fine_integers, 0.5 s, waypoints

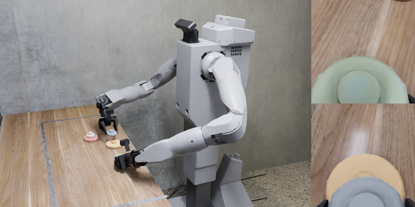R 550 -75 68, -4 81 -58, 100 5 0, 60. L 568 173 15, 18 -86 -48, -98 -21 0, 73. Base. Camera 1016 1689 903, -36 -87 -34, -92 39 0
55016,-7514,6789,-16082,-16862,-8263,6003,56755,17258,1468,17520,-14211,10432,7267,0,0,0

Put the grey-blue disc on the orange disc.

55053,-6574,6010,-16007,-16958,-8249,1879,56754,17263,1478,17557,-14206,10406,3188,-2,1,-1
